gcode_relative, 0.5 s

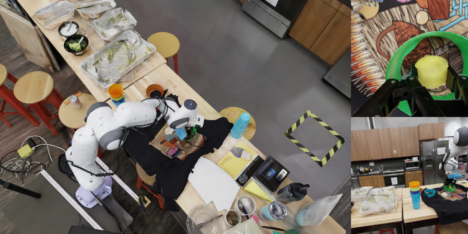R 551 -220 48, -3 -1 -100, 29 96 -1, 41. Camera 19 -553 1449, 36 29 -89, 64 -77 1

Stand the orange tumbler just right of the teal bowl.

G91 G1 X0.4 Y0.1 Z0.0 A0.0 B-0.1 C0.0 S56.7
